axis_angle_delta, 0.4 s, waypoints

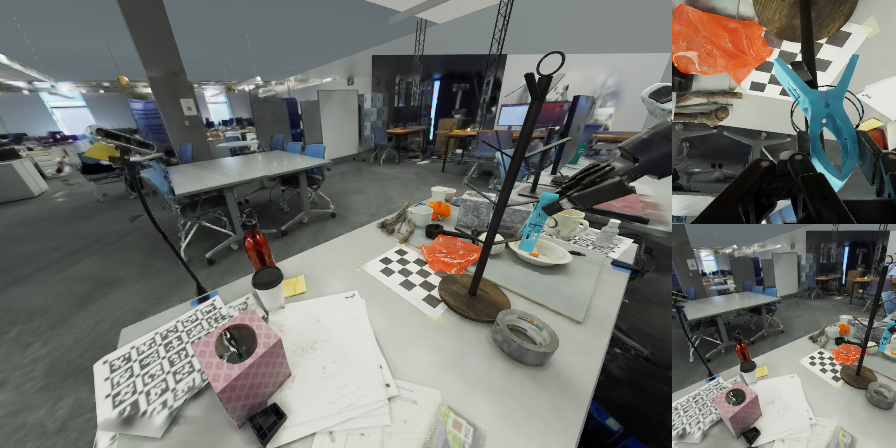R 558 -155 295, 64 17 -75, -26 97 0, 37. Camera 519 410 479, 70 -55 -46, -64 -77 -6

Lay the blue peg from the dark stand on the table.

position: -0.7 0.0 1.1; rotation: 0.62 0.77 -0.11 0.5; gripper: 0.0
